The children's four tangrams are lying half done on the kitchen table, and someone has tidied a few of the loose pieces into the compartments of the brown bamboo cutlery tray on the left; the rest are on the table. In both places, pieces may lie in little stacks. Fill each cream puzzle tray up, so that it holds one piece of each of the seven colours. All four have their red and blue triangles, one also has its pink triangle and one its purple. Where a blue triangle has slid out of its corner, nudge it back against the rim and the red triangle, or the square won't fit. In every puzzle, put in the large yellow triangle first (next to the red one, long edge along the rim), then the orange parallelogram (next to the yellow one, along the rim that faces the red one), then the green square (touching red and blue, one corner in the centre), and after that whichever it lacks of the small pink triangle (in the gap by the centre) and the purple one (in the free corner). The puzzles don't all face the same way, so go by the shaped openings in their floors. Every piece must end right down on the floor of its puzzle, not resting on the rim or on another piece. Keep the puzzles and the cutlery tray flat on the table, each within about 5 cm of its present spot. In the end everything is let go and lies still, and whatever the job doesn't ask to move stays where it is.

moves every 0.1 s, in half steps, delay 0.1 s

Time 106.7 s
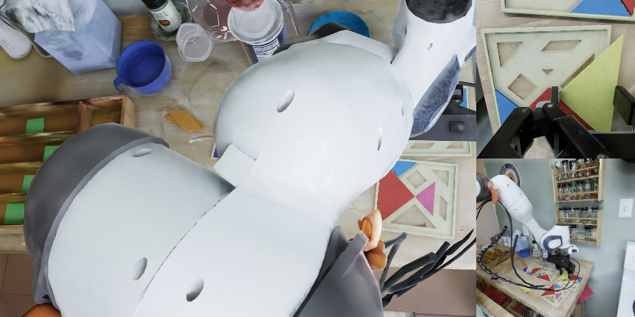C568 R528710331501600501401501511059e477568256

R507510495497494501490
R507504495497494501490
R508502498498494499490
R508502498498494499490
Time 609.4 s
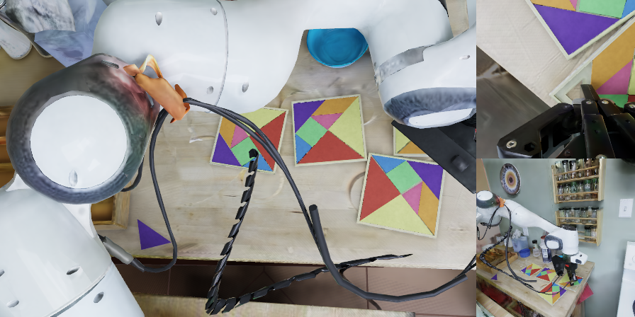C568 R544710318500600500435500576000e439593289

R497502496
hold
hold
hold
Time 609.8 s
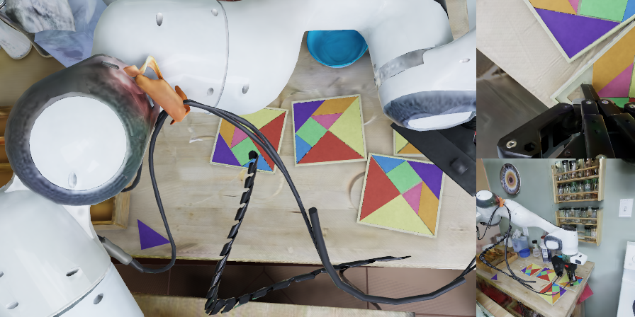C568 R544710317500600500435500576000e440593289

hold
R500506500
R500510500
R501516498
R503520499500502500500
R505518498
R507516499
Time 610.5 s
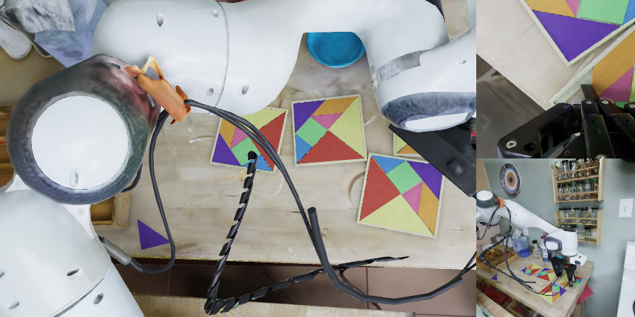C568 R543711317500600499435500576000e440593289

R509512500
R508510502
R508508502
R510508503
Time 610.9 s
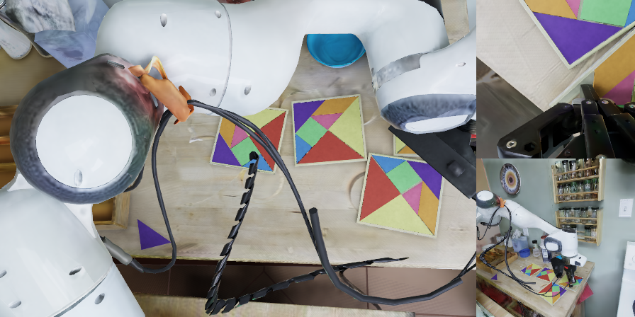C568 R543712317499600499435500576000e440593289

R510508503
R508506502
R507504504
R504502505
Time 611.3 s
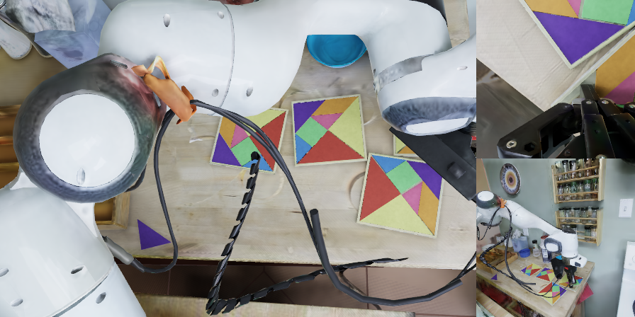C568 R543713317499600500436499577000e440594289

R504500505
hold
hold
hold
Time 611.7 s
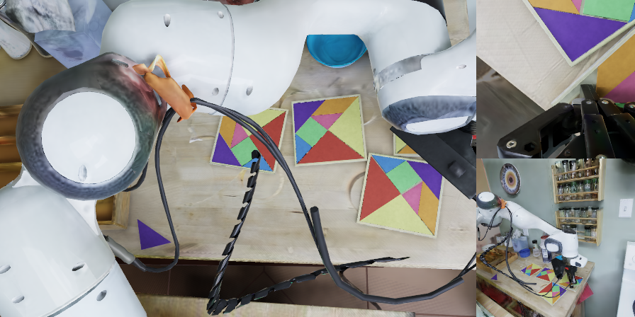C568 R544713317500600500436500576000e440595290

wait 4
R497500501
R496500503
R494500503
R492500502
R491502504
R488502505
R488502505
R486500506
R486500504
R486500504
R487500502
R487500502
R490500501
R491500500
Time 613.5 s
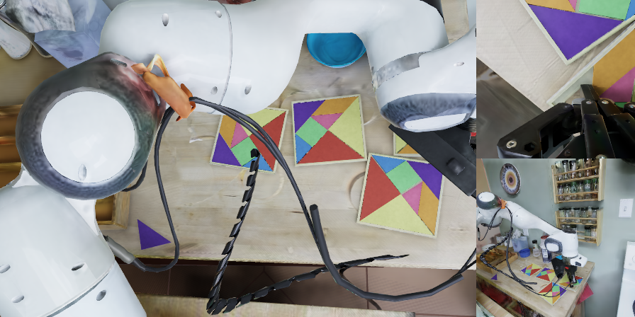C568 R543713318500600500435500576000e440595290

R495500497
R497500496
R498500495
R497500496
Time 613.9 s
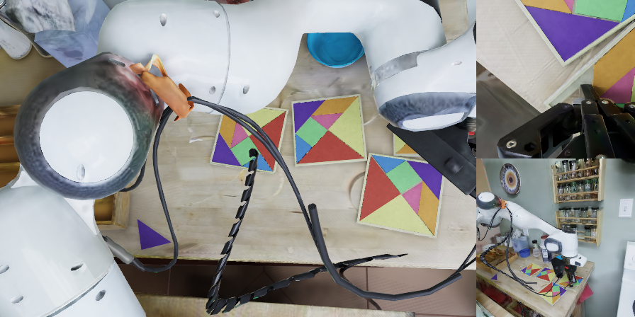C568 R543714319500600500435500576000e439595290

hold
hold
hold
R501494498
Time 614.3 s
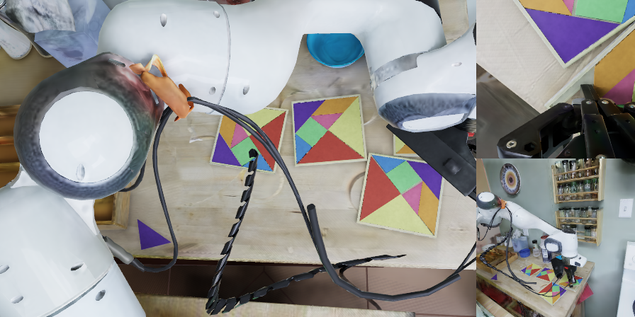C568 R542714318500600500436500576000e439595290

R502492496
R502484496
R502476496
R491468495500500500540
R480464494500500500540
R455468487500504500540
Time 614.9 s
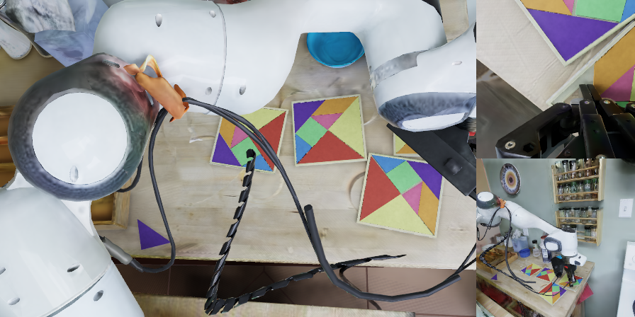C568 R542712318500600500436500577007e438594289

R433474480497508501540
R414480474497512501540
R405484469497516501532
R414488470498516499523
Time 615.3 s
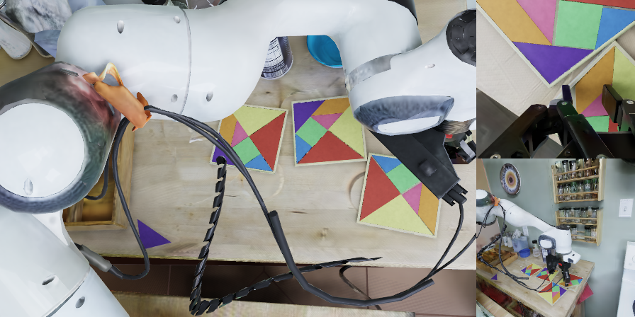C568 R535709317500600500439500579037e432591287

R419488470499518497514
R422488472502520496506
R418488474502522496500
R441488482505518496500
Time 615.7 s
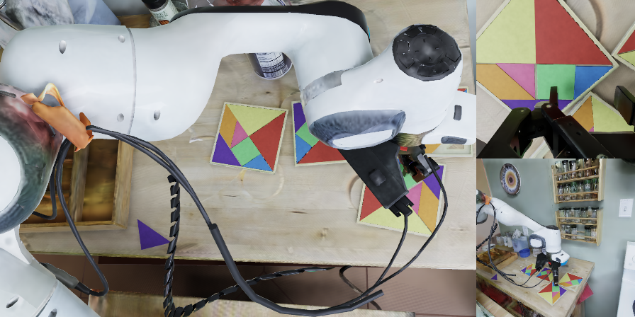C568 R518709312498600498448501585060e419587280

R441488484505518496500e459462446
R439486483505522496500e458464443
R428486482505526496500
R446486491505520496500
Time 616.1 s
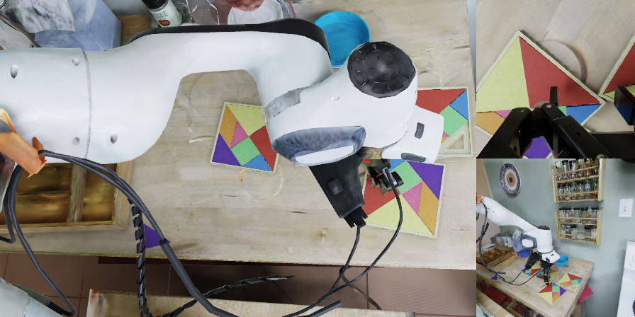C568 R507709308498600497457502590060e411584273

R442486489506522494500
R440486488506524494500
R431486485506528494500
R447486492506522494500
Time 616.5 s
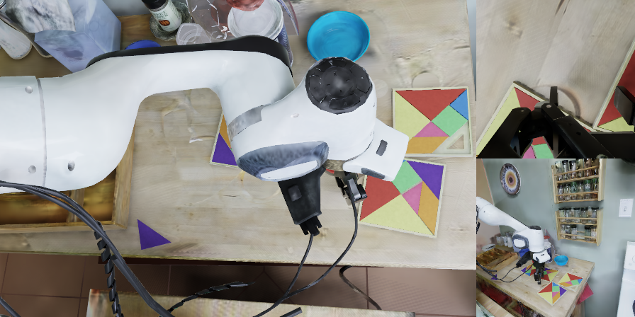C568 R495709305498600498468502595060e403582265

R445486493506522494500
R443486492506526494500
R435486490506530494500
R451486494504522493500
